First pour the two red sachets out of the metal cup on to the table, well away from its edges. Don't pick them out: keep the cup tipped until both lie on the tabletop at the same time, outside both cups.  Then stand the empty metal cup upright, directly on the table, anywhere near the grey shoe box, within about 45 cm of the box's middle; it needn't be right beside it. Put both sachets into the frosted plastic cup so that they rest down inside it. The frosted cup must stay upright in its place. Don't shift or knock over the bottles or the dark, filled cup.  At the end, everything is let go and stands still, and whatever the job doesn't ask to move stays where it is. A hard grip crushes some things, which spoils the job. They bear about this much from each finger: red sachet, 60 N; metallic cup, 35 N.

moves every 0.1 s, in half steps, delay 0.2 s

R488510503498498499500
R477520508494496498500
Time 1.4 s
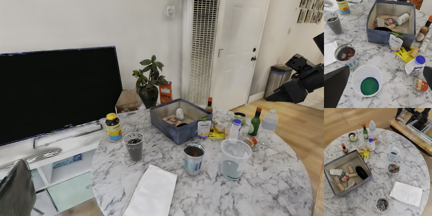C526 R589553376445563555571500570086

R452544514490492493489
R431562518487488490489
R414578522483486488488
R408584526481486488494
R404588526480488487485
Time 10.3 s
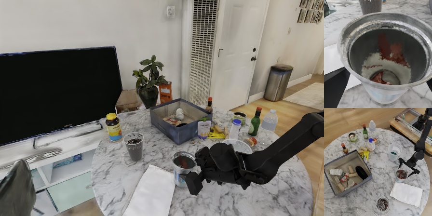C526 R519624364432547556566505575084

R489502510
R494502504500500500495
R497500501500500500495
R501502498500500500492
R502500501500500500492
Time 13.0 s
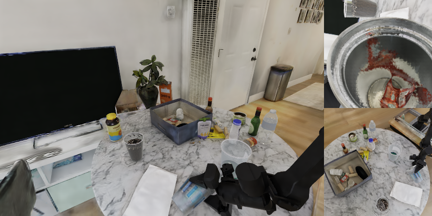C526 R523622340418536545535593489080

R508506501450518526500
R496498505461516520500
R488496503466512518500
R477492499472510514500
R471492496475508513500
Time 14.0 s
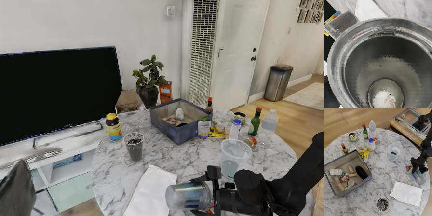C526 R518623337416535542493569428080

R470488494475510513500
R471488492475510513500
R471488492472510514500
R473490493475510513500
R477490492477508512500
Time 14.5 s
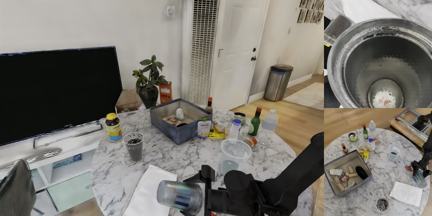C526 R511621335417536542479549415080

R485494496486506507500
R488494497491504505500
R494494499495502502500
hold
hold
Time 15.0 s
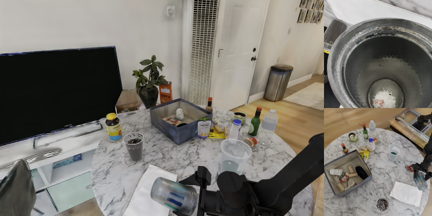C526 R507620334417536542471535411080

hold
hold
hold
hold
hold
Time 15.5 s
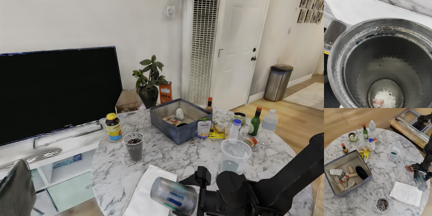C526 R507620333417537541471534411080

hold
R499498506511496496500
R499494508519492491500
R498488521540486478500
R497484527555480467500
R495480537573472457500
R495480541579468453500
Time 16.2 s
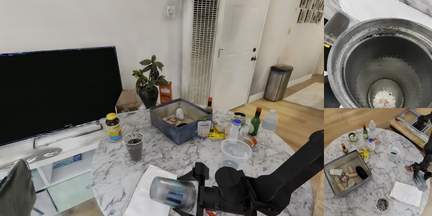C526 R506619335417537542478547415080

R493482556581464452500
R494488565580464451500
R491496581580464451500
R488500588580464450500
R488504593580462450500
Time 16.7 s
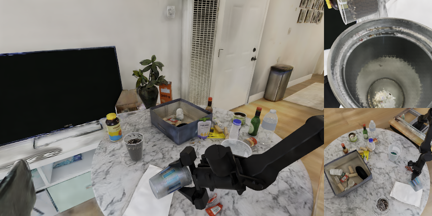C526 R504614349419541543531591471080

R490504594578462451500
R489504591578460451500
R488504593576458450500
R488506593576456450500
R488506593573454451500
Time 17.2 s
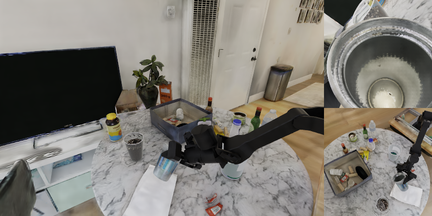C526 R502615370422545544561569538080

R490514585564462458500
R490520579552468466500
R493532558531480478500
R494538543518490488500
R496538524506498496500
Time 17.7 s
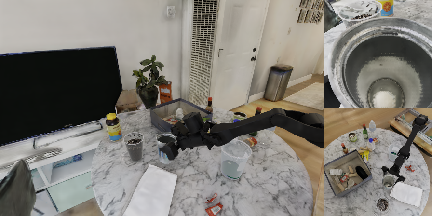C526 R499619394424550542552507585080

R497530512
R499518506
R499512502
R501506498501500498514
R501506498499500497506
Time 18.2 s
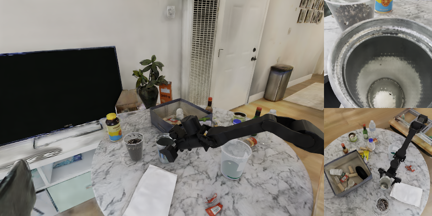C526 R498625399424550543550501587080

R502508501
R500504500
hold
hold
R509502495
